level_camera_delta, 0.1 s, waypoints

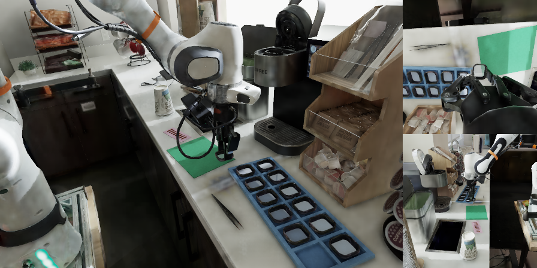R 30 411 618, -3 100 1, -33 -2 94, 41. Camera 468, -4 49 87, 100 9 0

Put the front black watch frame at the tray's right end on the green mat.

R484500531499500496460
